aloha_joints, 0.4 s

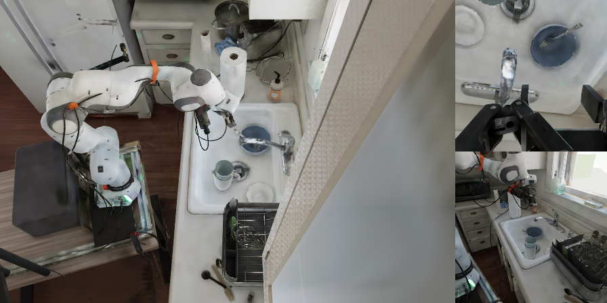R joints -7 -19 5 -132 11 133 -6, 538 4 274, 35 9 -93, 0 100 10, 56. Camera 282 -795 1399, 15 49 -86, 96 -29 0
[-0.123, -0.329, 0.086, -2.298, 0.190, 2.324, -0.111, 0.66]

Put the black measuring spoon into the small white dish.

[-0.184, -0.405, 0.000, -2.417, 0.200, 2.325, -0.179, 0.66]
